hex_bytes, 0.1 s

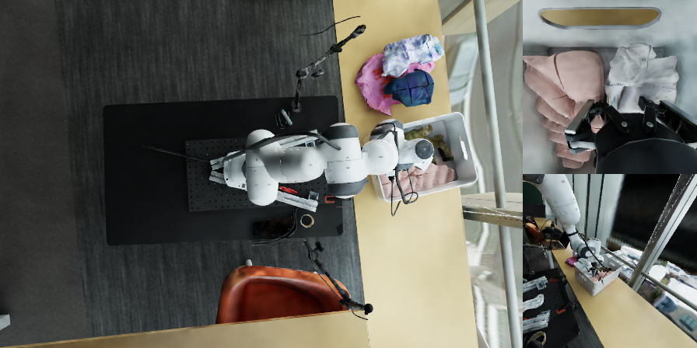R 571 1960 117, 0 100 2, -21 -2 98, 68. Camera 2008, 1 100 2, 100 -1 0

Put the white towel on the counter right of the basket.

7FA7FB7FC800800800B0F
